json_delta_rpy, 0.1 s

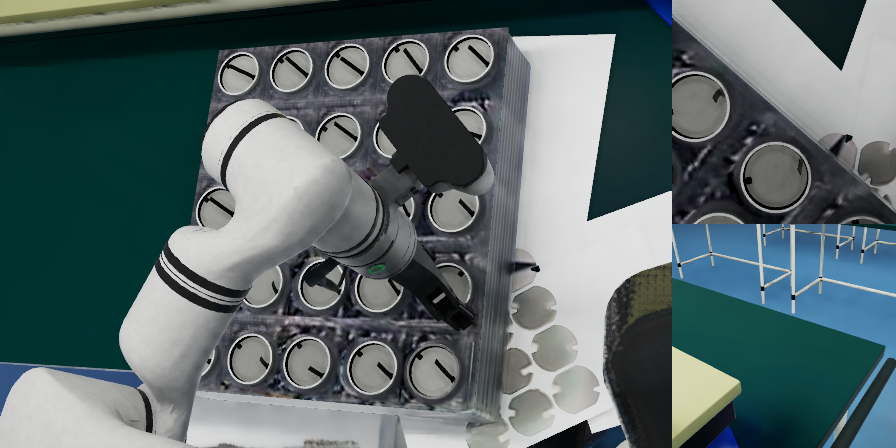R 430 -317 200, 79 23 -58, 28 -96 1, 62. L 284 228 93, 0 0 -100, -94 -35 0, 57. Camera -5 1 936, 39 32 -87, -20 -89 -42

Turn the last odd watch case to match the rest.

{"left": {"position": {"x": -0.3, "y": 0.1, "z": 0.5}, "rotation": {"roll": 0.0, "pitch": 0.0, "yaw": 3.4}, "grip": 0.65}}
